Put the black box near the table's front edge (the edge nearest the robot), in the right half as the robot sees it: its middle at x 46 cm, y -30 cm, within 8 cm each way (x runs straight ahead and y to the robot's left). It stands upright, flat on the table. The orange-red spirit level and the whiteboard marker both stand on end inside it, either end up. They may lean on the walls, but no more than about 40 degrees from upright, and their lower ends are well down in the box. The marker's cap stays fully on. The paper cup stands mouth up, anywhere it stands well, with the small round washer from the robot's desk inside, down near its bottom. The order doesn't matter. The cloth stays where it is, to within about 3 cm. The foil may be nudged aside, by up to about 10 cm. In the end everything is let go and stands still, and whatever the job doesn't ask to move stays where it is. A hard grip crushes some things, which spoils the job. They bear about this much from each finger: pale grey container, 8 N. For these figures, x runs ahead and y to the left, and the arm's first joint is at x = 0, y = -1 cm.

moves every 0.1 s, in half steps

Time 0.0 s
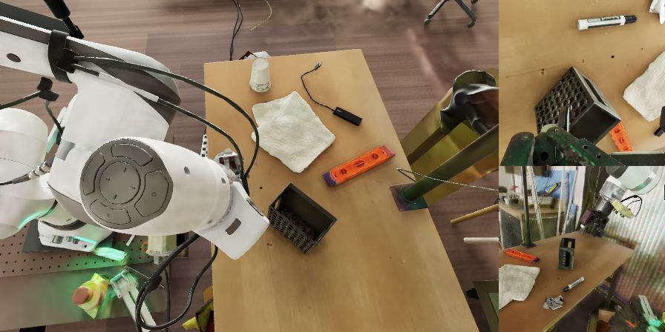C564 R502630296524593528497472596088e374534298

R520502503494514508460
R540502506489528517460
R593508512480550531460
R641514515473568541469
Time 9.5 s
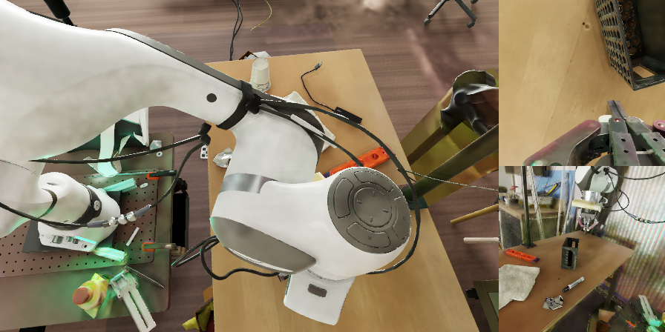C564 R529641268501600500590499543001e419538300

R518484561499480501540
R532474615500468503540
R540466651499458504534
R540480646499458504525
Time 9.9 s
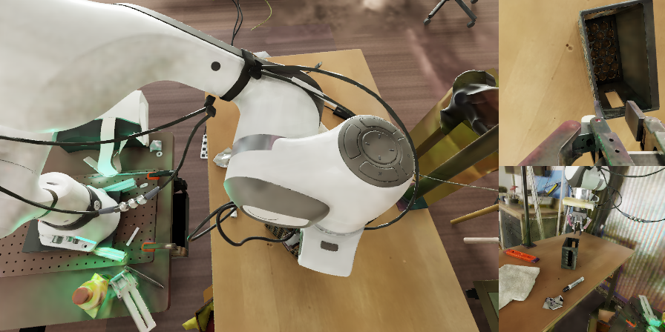C564 R533639284501600501584499555032e419538302

R536500625497460506517
R524508567496472504509
R517510523496482504500
R513504496497490503500
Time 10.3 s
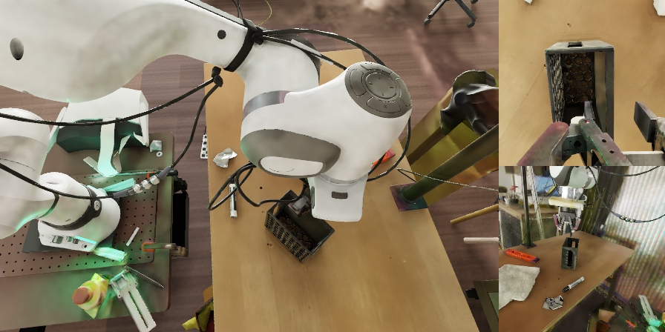C564 R536640298500600501577500564045e421539305

R511496489499492501500
R510492490499494501500
R510492490499494501500
R507494493
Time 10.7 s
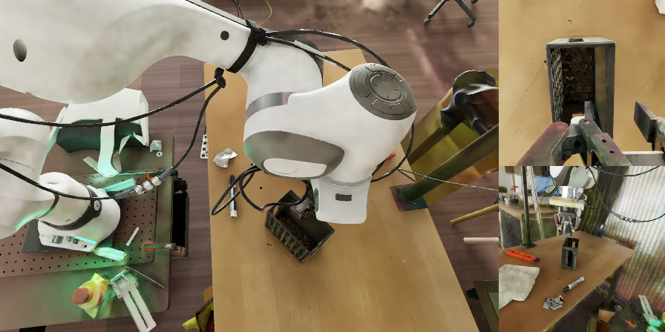C564 R537640296500600500575500566045e422539305

R504498496
hold
hold
hold
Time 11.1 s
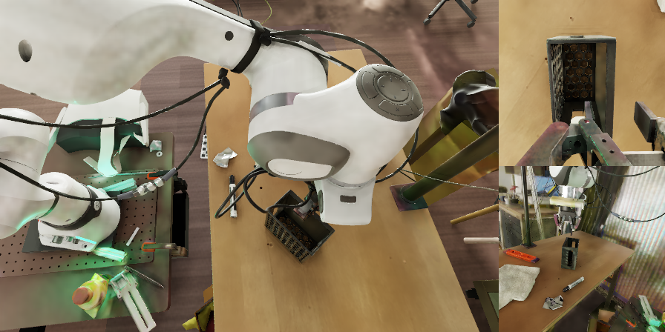C564 R537640296499600500574501567045e423540305

hold
hold
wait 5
R500514503
R500528503
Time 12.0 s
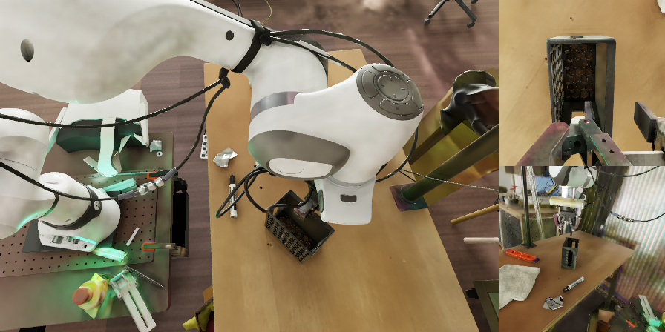C564 R537640296499600500574501567045e423540305

R503554503
R504578504
R506588503
R506590503
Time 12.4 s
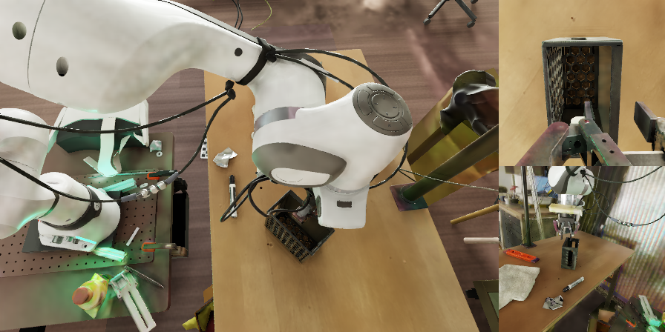C564 R537649296497600499574503567045e426541305

R504570504
R504548504501502493500
R503526506501502493500
R503512506503502494500
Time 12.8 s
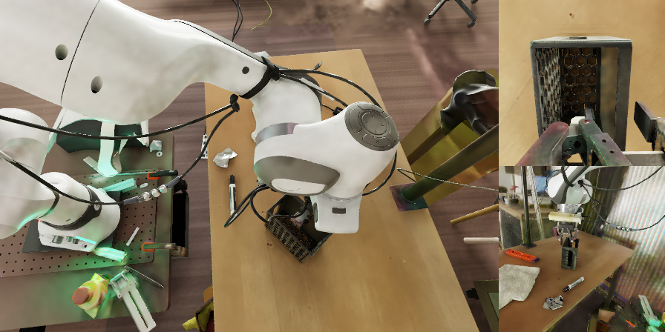C564 R538656296497600499574503567045e429543306

R500506506503502494460
R501506504503502494460
R501506504503502494460
R501506504503502494467
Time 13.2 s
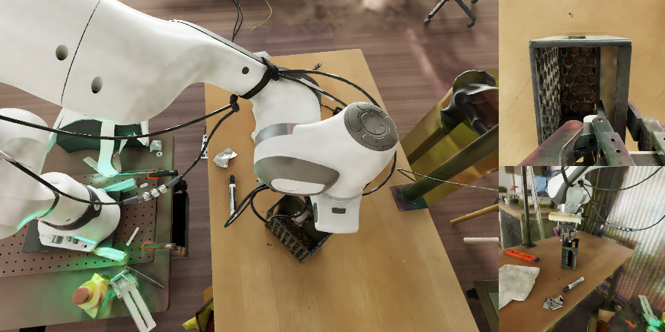C564 R538656296497600499574503567020e429543306

R499506504503502494476
R497504506503502497485
R496502504503502497488
R496502504501502499488
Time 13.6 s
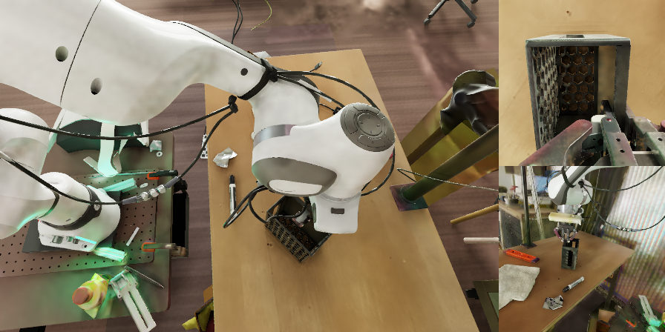C564 R538656296499600499574502567012e429543306

R496502504501502499488
R496502504
R496502504
R496502504
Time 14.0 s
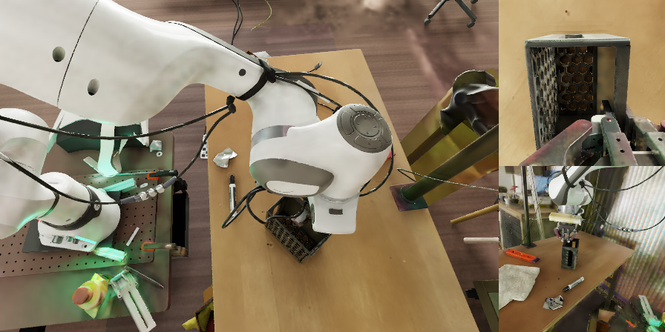C564 R538656296500600499575501567012e429543306

R496502504
R496502504
R496502504
R496502504
R496502504
R496502504
R497502503
R497502503
R497502503
R497502503
R496484501
R497464500
R480434457501516501490
R465404414501532501490
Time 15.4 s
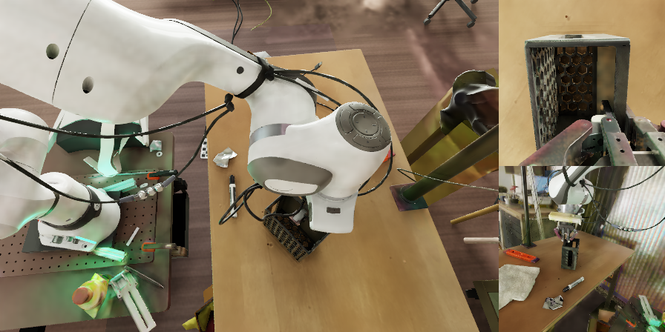C564 R537654295499600500577501563012e427542305

R448402357500546500490
R434412323500554500490
R424442307500558500490
R422468307500558500490
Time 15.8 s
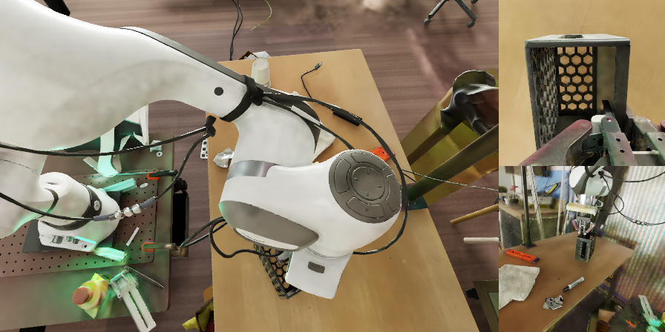C564 R528645270499600500592501540012e420539301

R424498313500560500490
R429516320500560500490
R451542360499548499490
R474562397497536497490
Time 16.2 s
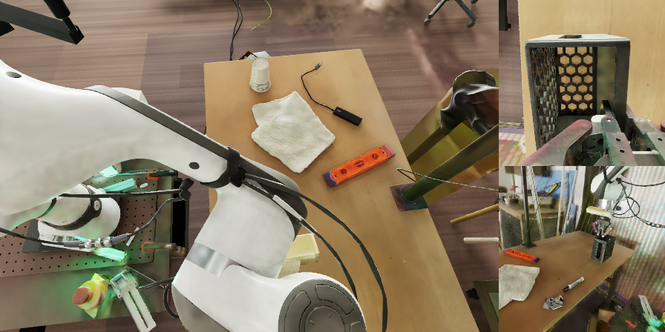C564 R515650246498600502599502513012e418538296

R500556441497520497490
R516544468496510499490
R523518477494504497490
R520504477
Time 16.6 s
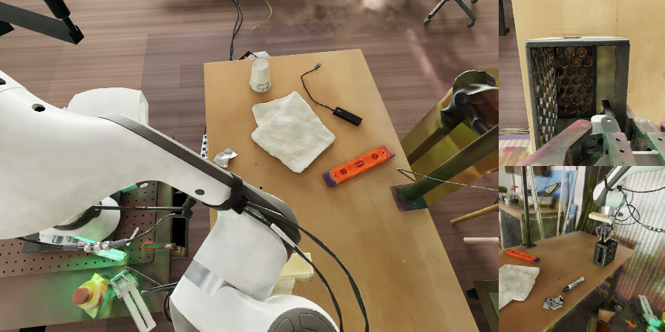C564 R514656243498600502600502506012e420539295

R518504479494500497523
R518504479496500499523
R518504479496500499523
R518500479496500499515
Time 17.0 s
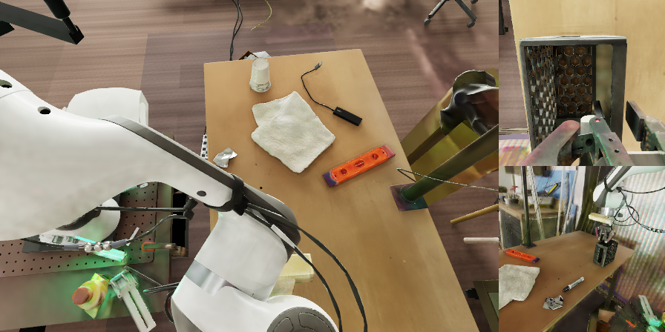C564 R514657243499600502600501506032e421540295

R517496480496500499506
R514492483
R510490487
R506494492
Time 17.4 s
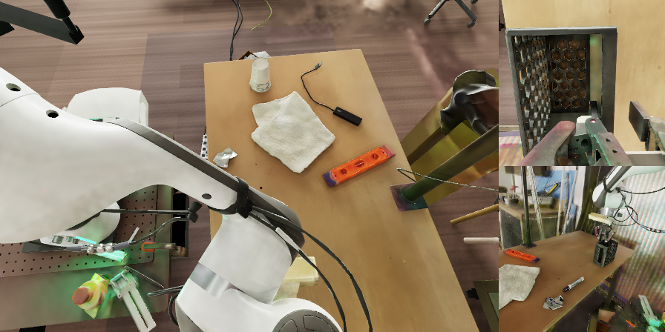C564 R516657241500600500600500506035e422540295

R500496497
R497500500
R496500501
R496500501
R496500501
R496498501
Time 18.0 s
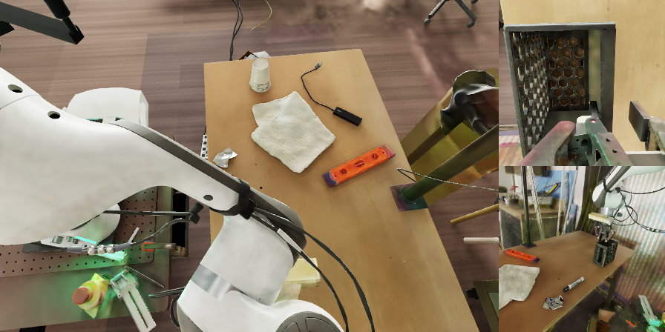C564 R516657240500600500600500506035e422540294

R496498501
hold
hold
hold
